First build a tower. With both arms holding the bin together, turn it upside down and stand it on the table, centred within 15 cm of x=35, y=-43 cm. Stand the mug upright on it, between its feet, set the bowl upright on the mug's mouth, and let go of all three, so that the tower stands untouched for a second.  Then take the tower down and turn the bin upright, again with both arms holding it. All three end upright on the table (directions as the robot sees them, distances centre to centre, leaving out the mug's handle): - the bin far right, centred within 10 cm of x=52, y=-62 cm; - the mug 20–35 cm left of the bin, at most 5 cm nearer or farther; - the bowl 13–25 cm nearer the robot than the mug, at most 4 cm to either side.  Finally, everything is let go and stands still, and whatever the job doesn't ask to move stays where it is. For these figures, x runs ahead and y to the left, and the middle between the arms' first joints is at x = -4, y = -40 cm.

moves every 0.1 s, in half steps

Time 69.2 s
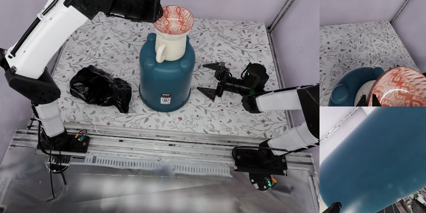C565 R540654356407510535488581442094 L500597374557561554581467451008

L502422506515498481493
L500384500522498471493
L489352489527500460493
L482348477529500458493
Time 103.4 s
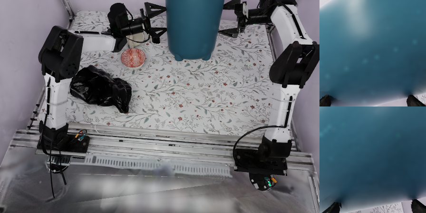C565 R561636415405526516501451587094 L507635413597493524507600498094

R411474494554464523500 L636510439564536500500
R410484498556464524500 L635524449564532502500
R410494500556464524500 L632534457562528504500
R412500500554462523500 L624536462558524504500
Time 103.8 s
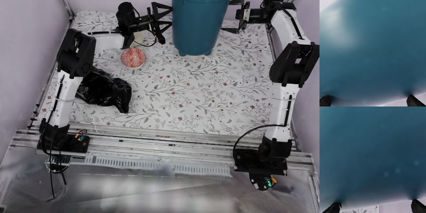C565 R568641426406522526501426567094 L514639423597488520505595531094

R416504499552462523500 L616540464555522506500
R413504492541462521500 L608538463545522507500
R415496483535462522500 L598526462536520506500
R410486468523460521500 L583516451522518503500
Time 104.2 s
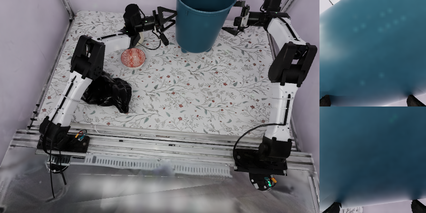C565 R573648435407518533501413549094 L518646430598487517502585552094

R407484458511460519500 L570512443512518501500
R402488446501460518500 L568514435504518502500
R402488440495460518500 L568514433502518502500
R402492438493460518500 L568516433500520502500
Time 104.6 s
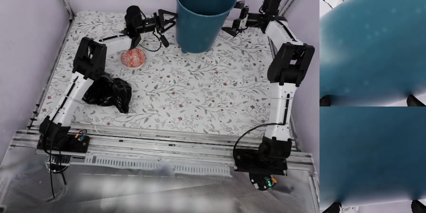C565 R573651437407516534500410544094 L519650431598488517500584554094

R402496438491460519500 L568522433496520502500
R400500438487462517500 L568530433492520503500
R400504440485462517500 L570538433490520505500
R398508440483462517500 L570542433488520505500
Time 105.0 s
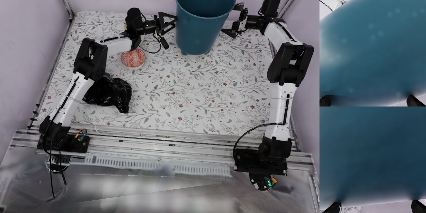C565 R573653437407516534501410544094 L519653431598490516500584554094

R398516440481464517500 L570550433486518507500
R398514440483464515500 L570544433486518507500
R398512440483464515500 L568534433488518505500
R398510440483464515500 L568528435488518505500
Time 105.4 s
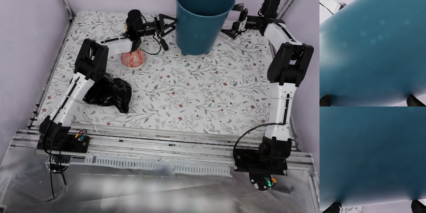C565 R573654437407515534501410544094 L519655430598490516500585553094

R398510440483464515500 L568528435488518505500
R398510440483464515500 L568528435488518505500
R398510440483464515500 L568528435488518505500
R398510440483464515500 L568528435488518505500
R396510441483464515500 L568528435488518505500
R425508455485472513500 L549516453492512503500
R452504467489480511500 L532504470494508500500
R460504471489482509500 L527502476496506500500
R487506479488490507500 L509498489496502498500
R511506489490496507500 L490496505496498498500
R523506488488498507500 L478496507
R531506490488498507500 L467494510
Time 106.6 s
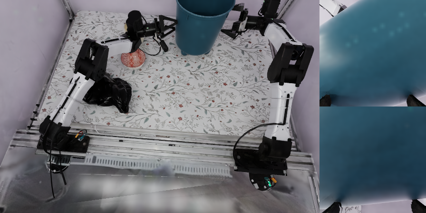C565 R574653437407515534501410544094 L519658430599492515499586551094

R543492485488500507500 L455470517500494496500
R553478483488502507500 L440440530502488494500
R554464472486504507500 L432406534505484492500
R550446467488504507500 L434370528511484489500
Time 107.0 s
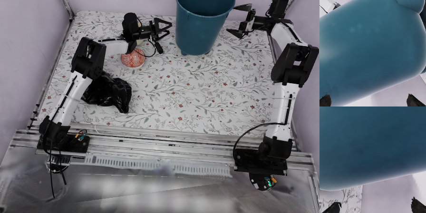C565 R582654437408515537503411545094 L513664432598496518495588546094

R526444468490502507500 L451372519513488489500
R506446468492498507500 L473388510513492489500
R492456470492494507500 L488414505511494491500
R486472475490494507500 L494436500507496492500
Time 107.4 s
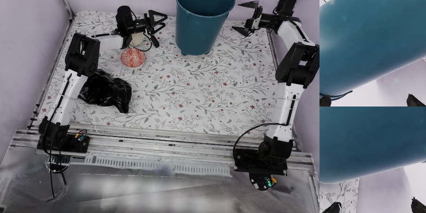C565 R587649436410515540504410544094 L507655435598494521495587549094

R486482477488494507500 L496440500507496492500
R486480477490494507500 L496440500507496492500
R489480479490494507500 L496440500507496492500
R491480483494496504500 L496444500508496493500
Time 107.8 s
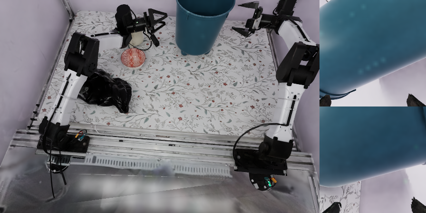C565 R587648434409515538505412547094 L507651434597492521496586550094

R495486490 L496460502506496496500
R498496494 L498484504
R500506500 L498508506
R500510502 L500522506
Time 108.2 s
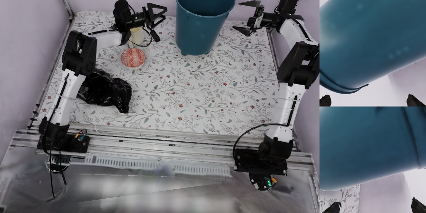C565 R586645433408514537506412547094 L507644434597489522497585553094

R500508502 L500522504
R500508504 L500522504
R500508502 L502522502
R502506504 L502520502
R502506504 L502518502
R502504504 L500518502
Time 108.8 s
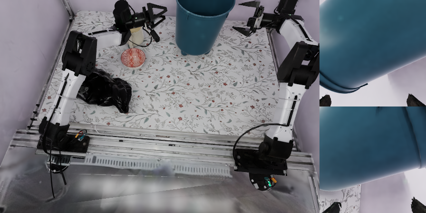C565 R586646433408514537506413548094 L507645435597489523497585553094

R500504504 L500518502
R500504504 L502516502
R500504504 L502516500
R502504504 L500514502
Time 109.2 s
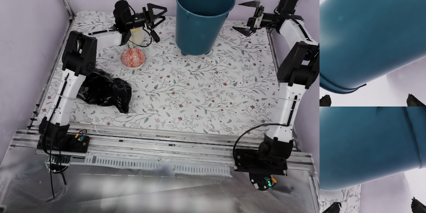C565 R586646433408514537506413548094 L507646435597490523497585552094

R502504504 L500512502
R500502504 L500506500
R500502502
L500496498
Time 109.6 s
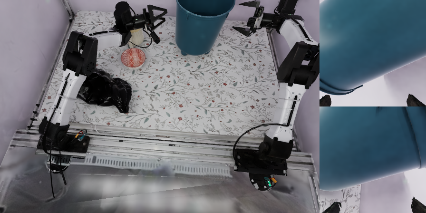C565 R586646433408514537506413548094 L507648435597491523496586551094

R502504502 L500494500
L500494500
R500504502 L500494498
R500504502 L500494498
R500504502 L500494500
R500504502 L500496500
R500504502 L500496500
L500496498
L500494498
L500496500
L500496500
